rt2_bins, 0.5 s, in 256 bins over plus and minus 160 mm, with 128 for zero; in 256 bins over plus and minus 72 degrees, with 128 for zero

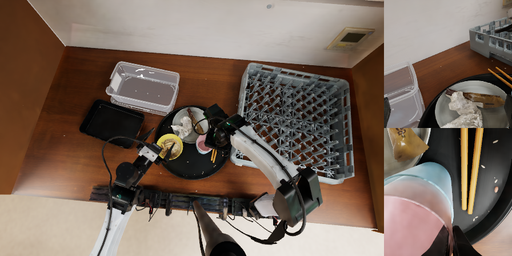R 232 -54 119, 0 12 -99, -18 -98 -11, 5. L 220 151 197, 88 -47 -6, -47 -86 -18, 93. Camera 26 31 905, 33 2 -94, 9 -100 1

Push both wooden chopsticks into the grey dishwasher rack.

0 127 128 128 128 129 128 157 128 128 128 128 128 128 0
